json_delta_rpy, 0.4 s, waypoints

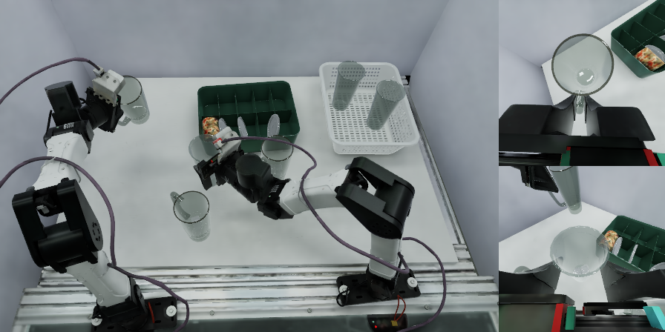R 344 96 153, 79 61 -11, 61 -79 0, 78. L 495 327 203, 82 -39 -41, -51 -83 -23, 13. Camera -181 50 928, 53 -7 -84, -12 -99 1

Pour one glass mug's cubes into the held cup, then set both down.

{"right": {"position": {"x": -0.8, "y": 10.2, "z": -22.0}, "rotation": {"roll": 0.6, "pitch": -0.3, "yaw": 0.4}, "grip": 0.86}, "left": {"position": {"x": 0.2, "y": 45.3, "z": -50.0}, "rotation": {"roll": -3.2, "pitch": 17.2, "yaw": 10.0}, "grip": 0.00}}
